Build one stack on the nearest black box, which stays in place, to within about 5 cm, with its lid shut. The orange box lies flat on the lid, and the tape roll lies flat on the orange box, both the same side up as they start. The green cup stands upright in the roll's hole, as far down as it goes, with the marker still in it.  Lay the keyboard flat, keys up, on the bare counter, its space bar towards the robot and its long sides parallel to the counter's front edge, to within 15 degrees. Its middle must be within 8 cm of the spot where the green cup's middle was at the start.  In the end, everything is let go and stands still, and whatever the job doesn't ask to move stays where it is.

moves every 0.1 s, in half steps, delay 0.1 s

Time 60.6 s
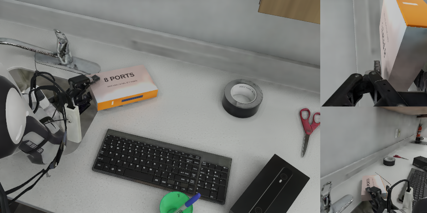C554 R453691414562520576487598484046e432578302

R500502502500500502460
R500502502500500502460
R500502502500500500465
R500502502498502500466
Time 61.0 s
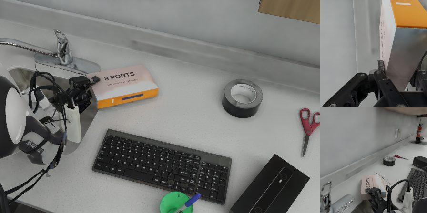C554 R452691414562520576487598484034e432578302

R500502502498502500466
R500502502498502500466
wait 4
R510488499
R519472495500504498490
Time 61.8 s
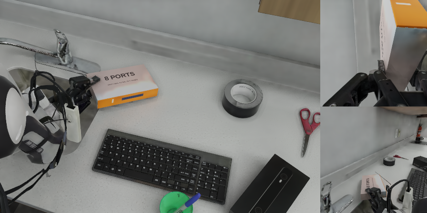C554 R452691414562520576487598485034e432577302

R529458490502506498490
R534444487501506496490
R527454488501504496490
R518466487
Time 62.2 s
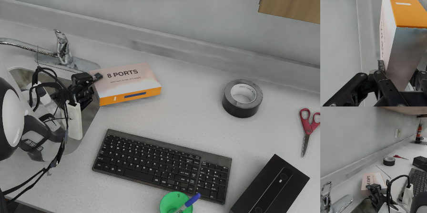C554 R455687415564520574486598486034e432576300

R512480486
R508488487
R508492487
R506490489
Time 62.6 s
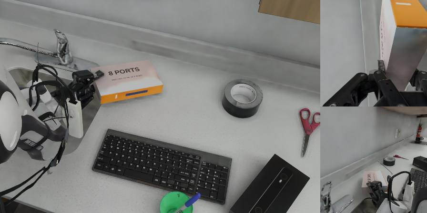C554 R456684414564519574486598487034e432575299

R507490491
R503490493
R501494496
hold
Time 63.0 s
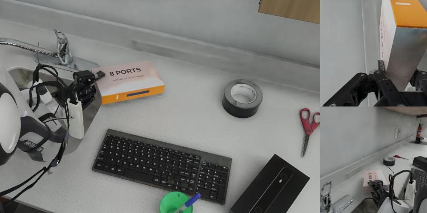C554 R458683413565519574487598486034e433574298

hold
R496502503
R496500503
R498500502
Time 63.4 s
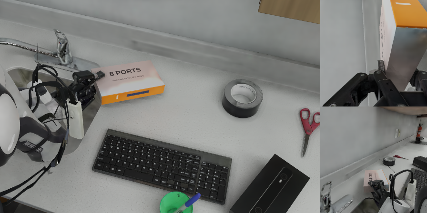C554 R457683412565519574487598486034e433574297

hold
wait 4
R526486498502510498490
R553474492503520495490
R596452480507534491490
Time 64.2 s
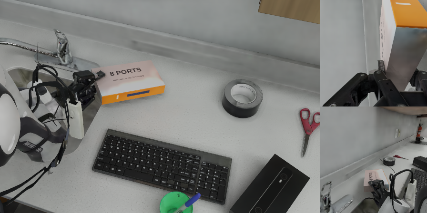C554 R459682412566518573488598487034e433574297

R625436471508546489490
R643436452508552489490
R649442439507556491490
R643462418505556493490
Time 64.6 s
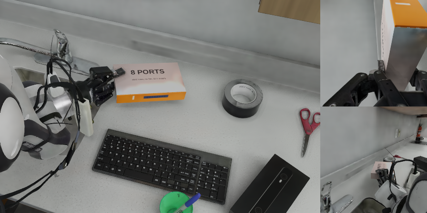C554 R477674407582511556491599493034e435573296

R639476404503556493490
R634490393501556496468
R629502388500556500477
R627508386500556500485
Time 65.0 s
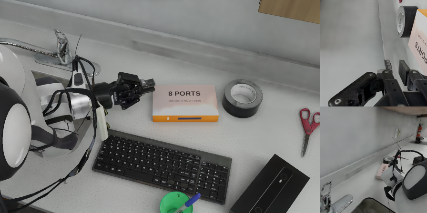C554 R499669391596507529494600498011e438573295

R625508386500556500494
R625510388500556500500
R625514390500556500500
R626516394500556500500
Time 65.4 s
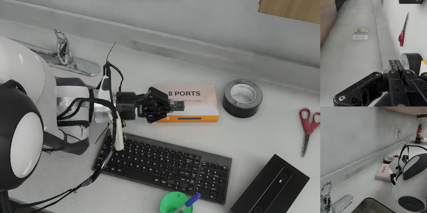C554 R519668372600506499494600499000e442573295

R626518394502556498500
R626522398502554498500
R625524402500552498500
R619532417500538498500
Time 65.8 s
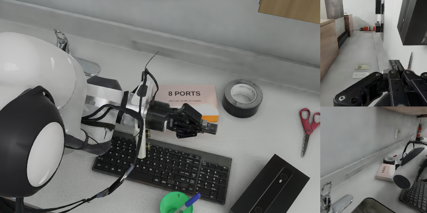C554 R538668353596506471495600502000e448575297

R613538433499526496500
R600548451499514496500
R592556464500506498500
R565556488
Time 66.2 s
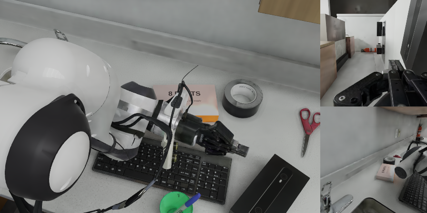C554 R554671340590504456496600500000e454579300

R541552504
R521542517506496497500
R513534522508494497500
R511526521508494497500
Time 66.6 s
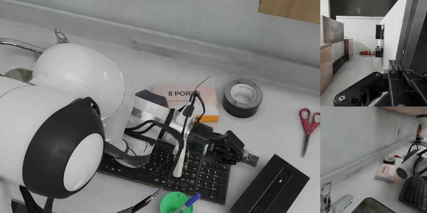C554 R559676337589503455496600499000e458582302

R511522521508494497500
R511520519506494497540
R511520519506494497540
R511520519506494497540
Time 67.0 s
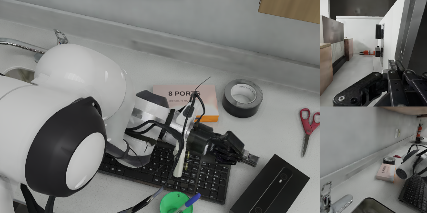C554 R560677337589503455496600499006e458583303

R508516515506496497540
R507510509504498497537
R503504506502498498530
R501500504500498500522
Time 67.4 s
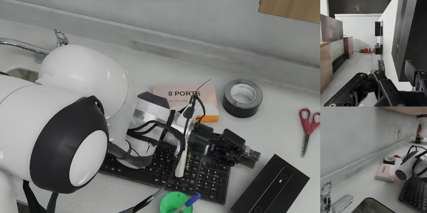C554 R561679339590503457497600502038e458584304

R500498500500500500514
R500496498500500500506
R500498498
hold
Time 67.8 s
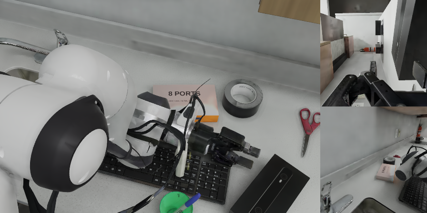C554 R561679340590503457497600502057e458584305

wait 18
R492496513511506506500
R486494528522512511500
R474490554539520518500
R469488577554528524500
R467488592561532529500
R470492596566534533500
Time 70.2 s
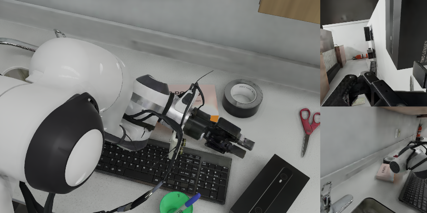C554 R556678347586519452491597521057e457582303

R472500595566534535500
R474508595564534535500
R472518597564534535505
R470524599564534535505
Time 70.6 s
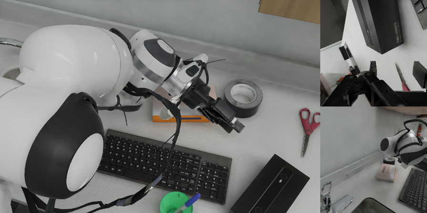C554 R550676361572548450483582555057e458581301

R470532599566536533505
R471538601566536533500
R469544604566538533500
R469548604564538533500
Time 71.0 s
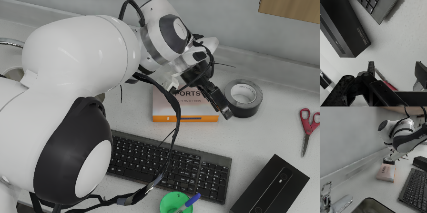C554 R545677374555574461482555581062e460581300

R469548606564538533500
R469548606564538533500
R474544597557534530500
R476540584551530527500
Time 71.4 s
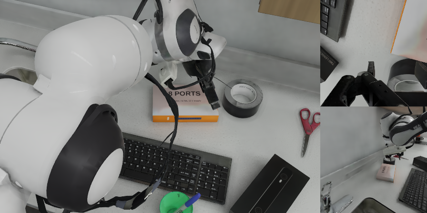C554 R539681389537591482491523597062e464582299

R483534565537524521500
R487530548529520516500
R490526530518514511500
R492524517509510509500
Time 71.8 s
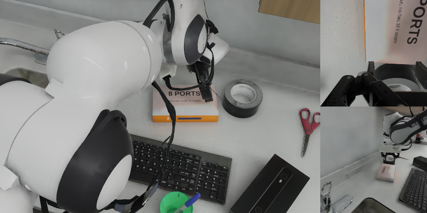C554 R537684398528596497499503600062e466583299

R495522509505506507500
R497520507503506508500
R497520505503506508500
R499520504503504508500
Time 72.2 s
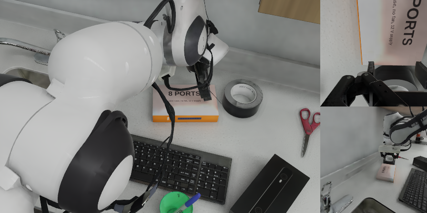C554 R536684399527596499501501600062e467583299

R501518504501504506500
R501512504
R501504506
R501498508
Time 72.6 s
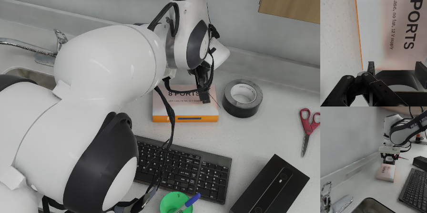C554 R536687399524597499503501600062e468584299

R501496506
hold
hold
hold
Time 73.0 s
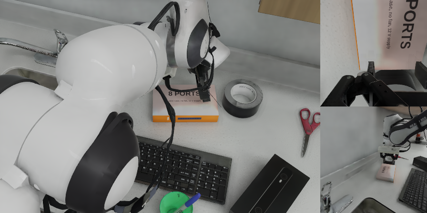C554 R536686400524597500503500600062e468584299

R499500496
R499500494
R499500496
hold
hold
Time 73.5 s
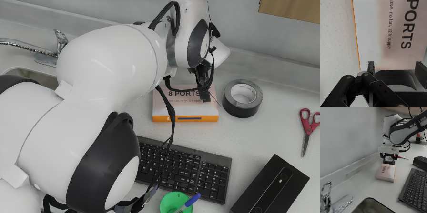C554 R536687400524597499503500600062e468585300

hold
hold
R522504501500498500509
R547508503500498500510
R572514505500498500514
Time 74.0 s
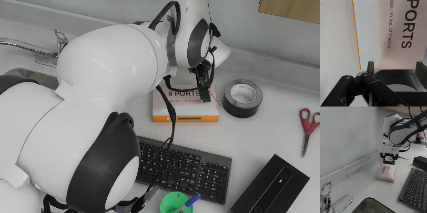C554 R537686400524597499504500600068e469585300

R586518507500496500506
R580526508500494500509
R568534510500494500500
R544542510500494500500
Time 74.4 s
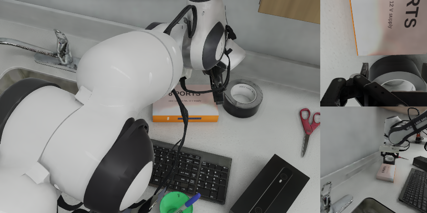C554 R547689400524597499504500600080e473590302

R524548509500494500500
R513552508500494500500
R509552509502492498500
R503542506504494497500
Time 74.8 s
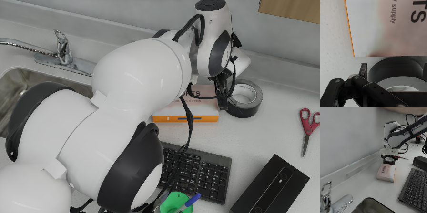C554 R550696400523597498504501600082e476595304

R496532501503498495500
R474516492501504496500
R455506482501512496500
R430500476501522496500
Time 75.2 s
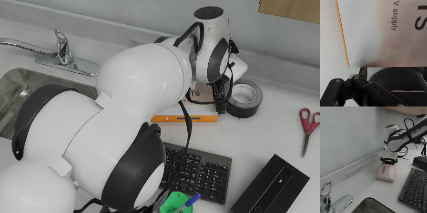C554 R548702400522597497505501600082e476596305

R412494469501528496500
R427488469503522495500
R421486475503516495500
R418486482503510495500
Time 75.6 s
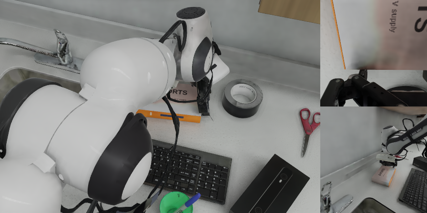C554 R538703400522597494517502599082e471593306

R435490485503506495500
R432492502503492495500
R432492516503478495500
R446492514503478495500
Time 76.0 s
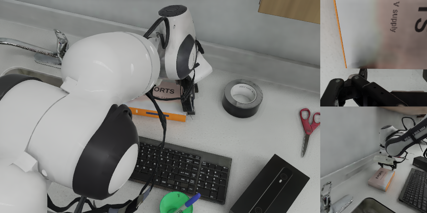C554 R527702401522597494519502598082e467589305

R438492517503470495500
R430492521501462496500
R441492513501466496500
R433492514502464498500
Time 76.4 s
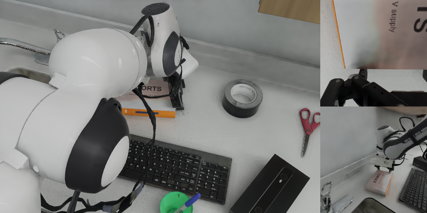C554 R517702406523597497508501600082e464588306

R425490515502460498500
R440490507502464498500
R436490506503464495500
R437490501503464495500
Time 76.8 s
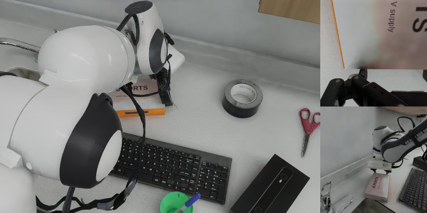C554 R507702410522597500493501600082e461587306

R437492499503466495500
R452492493501474496500
R460490492501476496500
R466490491501476496500
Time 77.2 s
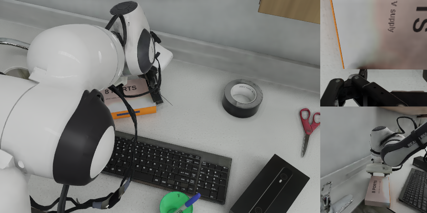C554 R499702412522597503482501598082e459586306

R468490491504476497500
R470492488504478497500
R472492488502480498500
R474492488501482496500
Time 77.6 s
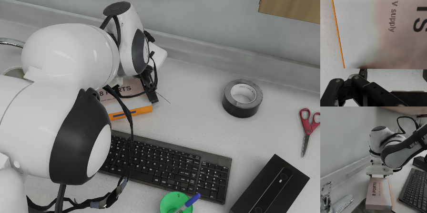C554 R495702413522597505475501597082e458585306

R476492489501484496500
R476492489503484495500
R480492489503484495500
R486492488504486497500
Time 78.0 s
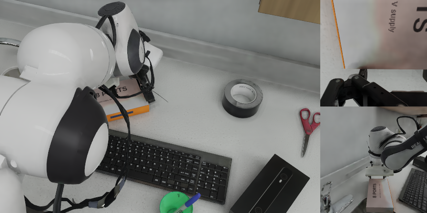C554 R492702413522597506471501596082e457584305

R490492487502488498500
R494492487502490498500
R494492487502490498500
R494492487502490498500
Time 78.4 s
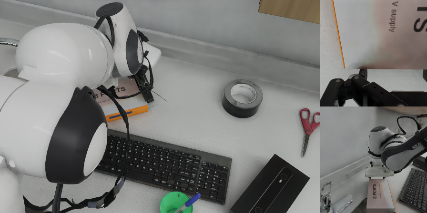C554 R491702413522597506469501595082e457584305

R494492487502490498500
R496492486502492498500
R498494488
R501496492
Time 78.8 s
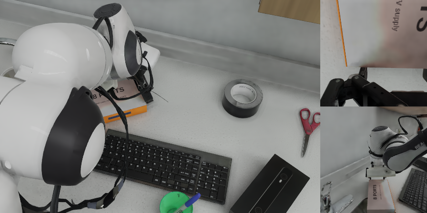C554 R490701412522597507466500594082e456583304

R504498497
R504500499
R505502503
R505502505
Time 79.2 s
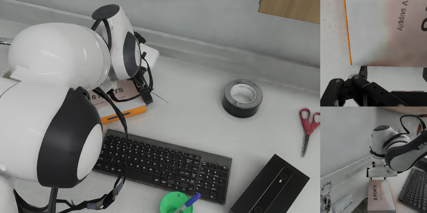C554 R490701411522597508465501594082e456582303

R503500506
R503500506
R501502506
R501502506
R501502506
R501502506
R505490505
R507478507
R511458506
R512442502
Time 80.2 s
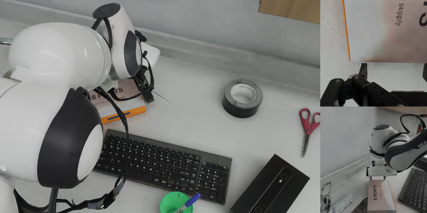C554 R491699412523597509465499594082e456581303

R510428497496500499500
R505420491496498499500
R480436477490478485500
R458456462484462472500
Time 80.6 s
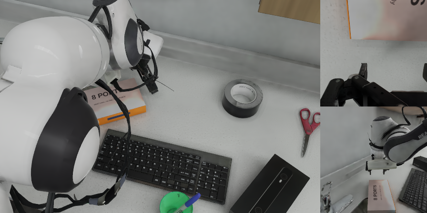C554 R494690414526596511463500593082e455579301

R440476450480448461500
R428488440479442455500
R430488436478440451500
R437484433482440450500
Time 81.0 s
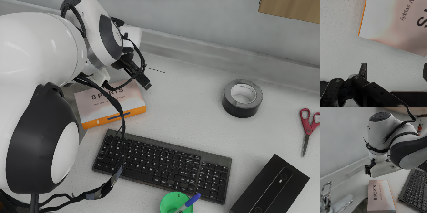C554 R486687411541590512441516579082e449575297

R442482434484442450500
R444482436487442451500
R442482438487442453500
R442482440487442453500
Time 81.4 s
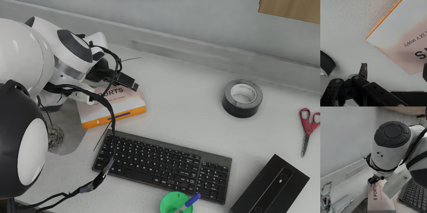C554 R476686405559578521426541553082e442571292

R442480440487444453500
R444478440487444451500
R444476440489444451500
R445474442488444449500
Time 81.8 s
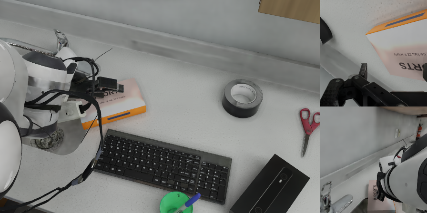C554 R467685400566565536426563523082e438568286

R443476444488444449500
R439476446488442449500
R424494453484444450500
R411510461480446448500
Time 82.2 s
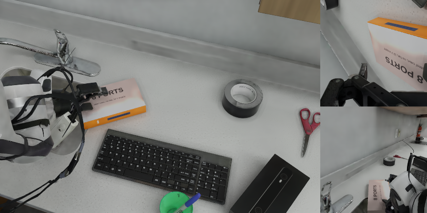C554 R457685394566552554441580495082e434565282

R407532475479458455500
R409552489478470463500
R431558496480482475500
R450556501483490482500
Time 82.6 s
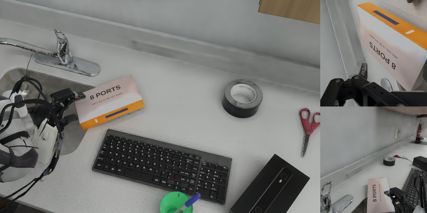C554 R443689390563544564462589476081e430566282

R475534508490496487500
R490514512497500492500
R498502510
R501496508
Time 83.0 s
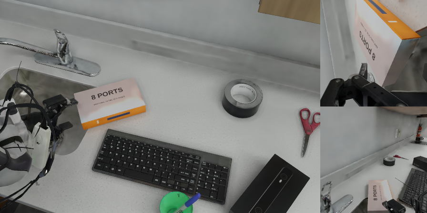C554 R438695390563545564467589469081e429568288

R501494506
R501494506
R499498504
hold
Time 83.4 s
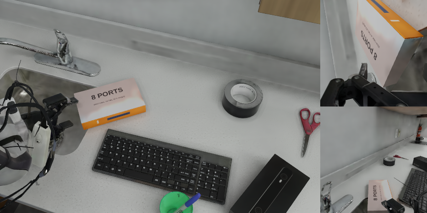C554 R438694391563544564468590470081e429569288

hold
hold
hold
hold
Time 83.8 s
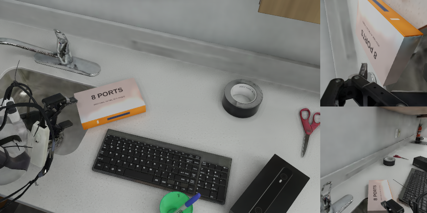C554 R438695391564543564469590470081e429569289

hold
R511514508502500498500
R521530517503500495500
R531534530505500495500
